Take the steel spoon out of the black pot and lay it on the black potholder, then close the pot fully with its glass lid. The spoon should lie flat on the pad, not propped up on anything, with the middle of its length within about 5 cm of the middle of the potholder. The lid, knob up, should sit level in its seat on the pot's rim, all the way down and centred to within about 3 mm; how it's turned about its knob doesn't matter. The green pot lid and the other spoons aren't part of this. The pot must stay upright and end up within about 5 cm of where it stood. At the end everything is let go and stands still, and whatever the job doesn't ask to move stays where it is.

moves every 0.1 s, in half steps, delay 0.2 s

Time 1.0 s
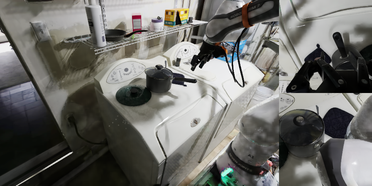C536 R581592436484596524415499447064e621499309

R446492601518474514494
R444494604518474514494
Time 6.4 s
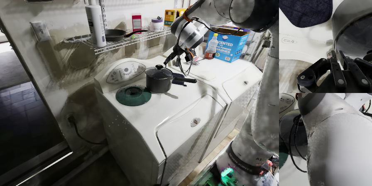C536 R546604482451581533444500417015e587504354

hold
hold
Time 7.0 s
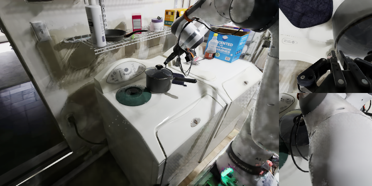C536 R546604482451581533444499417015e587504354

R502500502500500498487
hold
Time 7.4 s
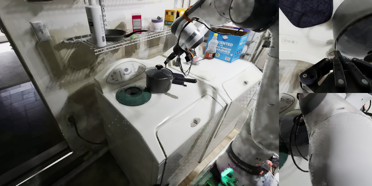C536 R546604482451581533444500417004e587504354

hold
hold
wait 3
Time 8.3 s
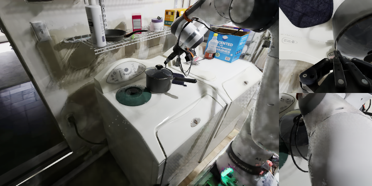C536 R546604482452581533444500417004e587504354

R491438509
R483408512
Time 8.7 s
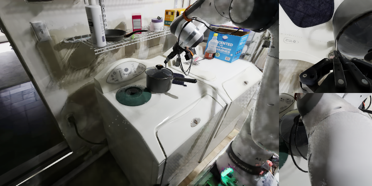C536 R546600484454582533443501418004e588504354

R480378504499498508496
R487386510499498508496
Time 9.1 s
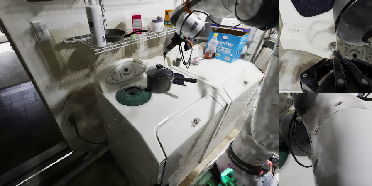C536 R543585487454582534443502418003e590503352

R519420540476522515496
R528454533464530519496
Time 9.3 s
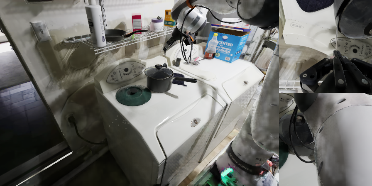C536 R544578490454581535441501419003e591502352

R534482530460534519496
R535510526460534519496
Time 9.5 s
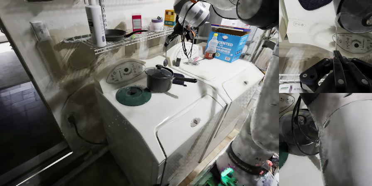C536 R547573493453582533435493424003e591503354

R535522524461536523496
R535524522461536525496
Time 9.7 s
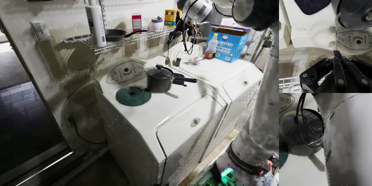C536 R552573495454583530428485432003e590505356

R535520520461536527496
R535516520461536527496
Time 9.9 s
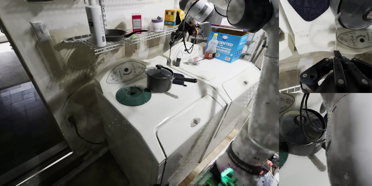C536 R557576496453584527423476441003e589506360

R535514520461536527496
R533512520461536527496
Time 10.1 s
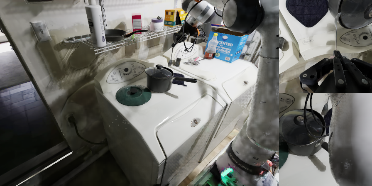C536 R562579498452585524418467452003e589508363

R533512522463536527496
R529514521463536527496
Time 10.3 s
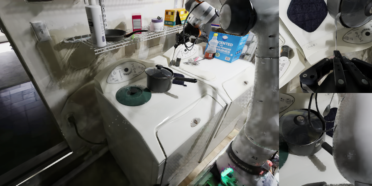C536 R567581499451585521416460464003e589510367

R527516519463538529496
R522518517463538529496
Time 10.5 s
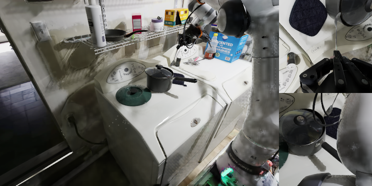C536 R571584500449584518414453477003e590512370

R520518516463536529496
R518522512463536529496
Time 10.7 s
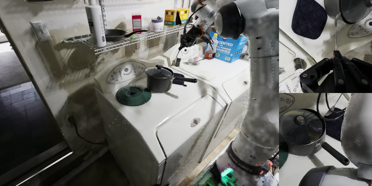C536 R575587501447583516415448491003e590515373

R516522512463536529496
R513530508465536528496
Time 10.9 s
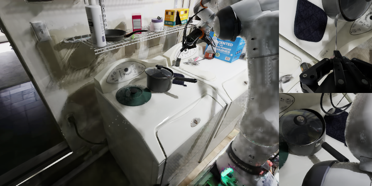C536 R579590502445583514417444505003e591517376

R511536507465538530496
R506544501465538530496
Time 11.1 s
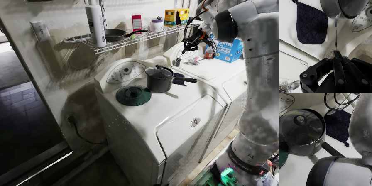C536 R583594503444582513420442518003e592519379

R502548498465538530496
R497554492465538530496
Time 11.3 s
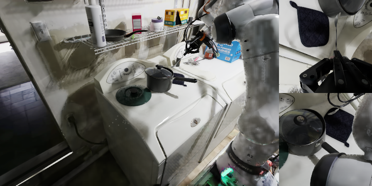C536 R586599503442580512426441532003e593522382

R492556487466538532496
R488558483466538532496
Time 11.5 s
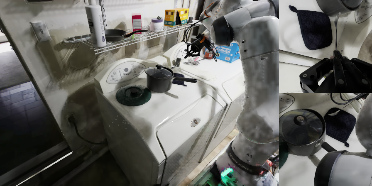C536 R589605503440579511432442544003e594524384

R487558479466540534496
R485556480466540534496
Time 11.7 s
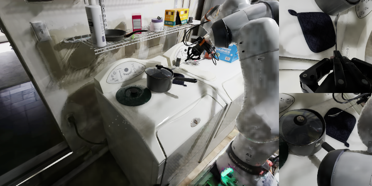C536 R590612502438577510439444556003e595526386

R481552480466540532496
R478526487477528527496
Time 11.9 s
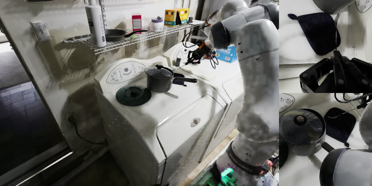C536 R591619500435575510448447567003e596528388

R469518490485520524496
R463510492493514521496
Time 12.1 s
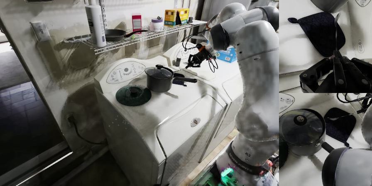C536 R592625499433574509456451575003e596530389

R461510495494512519496
R466500498498510516496
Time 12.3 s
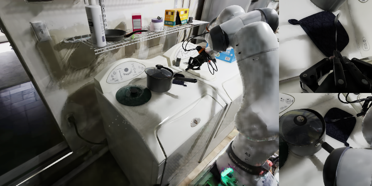C536 R592628498432573509459453578003e596531390

R466498500502508516496
R466494504504506514496
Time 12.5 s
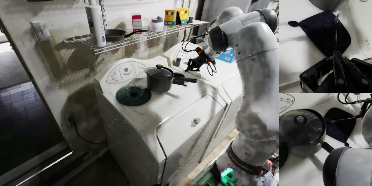C536 R591630497431572508461454580003e596532390

R464494504506506513496
R465494506506506513496
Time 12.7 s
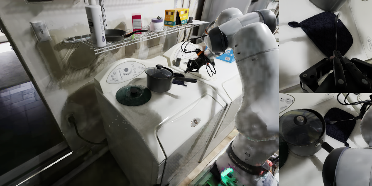C536 R590632496431572508462454580003e596532391

R466496506505506511496
R468498504507504511496
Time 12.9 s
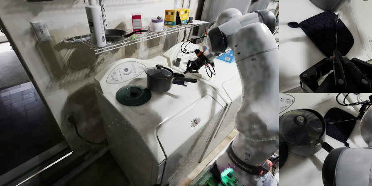C536 R589633496430571508462454581003e596532391

R468500504507504511496
R470498504507504511496
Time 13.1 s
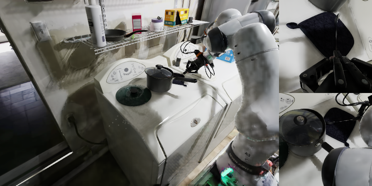C536 R589633496430571508463454581003e595532391

R472494505507502509496
R474492505507502509496
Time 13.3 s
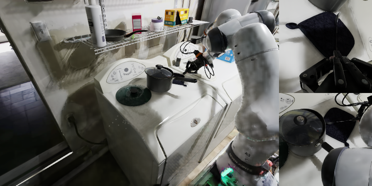C536 R588634496430571508463454581003e595533391

R476490505507502509496
R477488507507502509496
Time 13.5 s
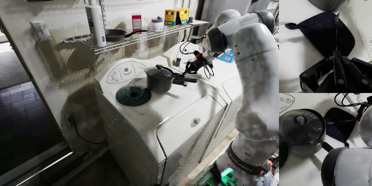C536 R588634496430571508463454581003e595533391

R479488507507502509496
R480488504507502507496
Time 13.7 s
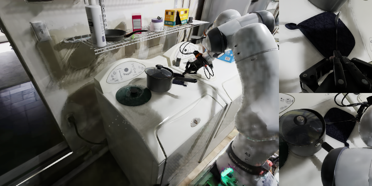C536 R587634496429570508464454581003e595533391

R488490501507502505496
R494488499
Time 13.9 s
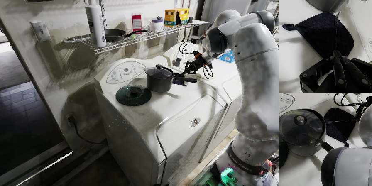C536 R586635497428569510465452581003e595533391

R498488496
R498486496
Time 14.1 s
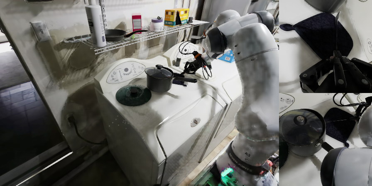C536 R585635497428568511466451580003e595533391

R498488496
R498492498
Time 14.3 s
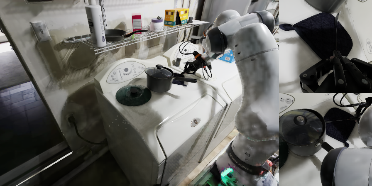C536 R585634497427568511466450580003e595532391

R498496498
hold
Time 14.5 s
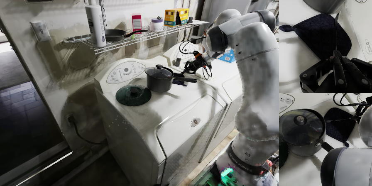C536 R585633497427567512467450580003e595532390

R500504498
R500504500
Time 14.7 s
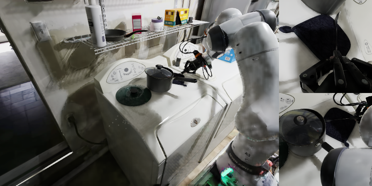C536 R585632497427567512467450580003e595531390

hold
hold
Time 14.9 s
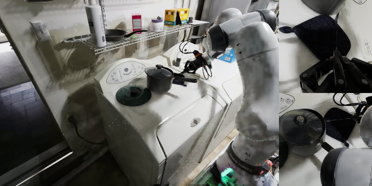C536 R585633497427567512467450580003e595531390

hold
R502502500498498500523
R502502500498498500523
R502502500498498500521
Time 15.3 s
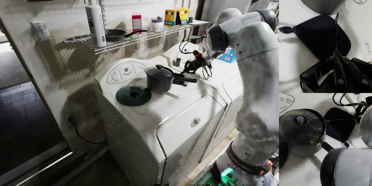C536 R584633497427567512467450580005e595531390

R502502500498498500512
hold
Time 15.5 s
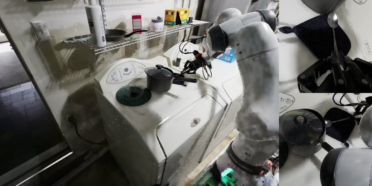C536 R584633497427567512467450580024e595531390

hold
hold
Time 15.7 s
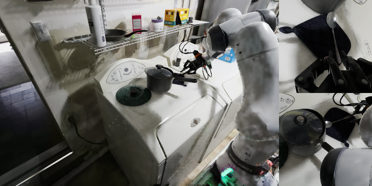C536 R584633497427567512467450580026e595531390

hold
hold
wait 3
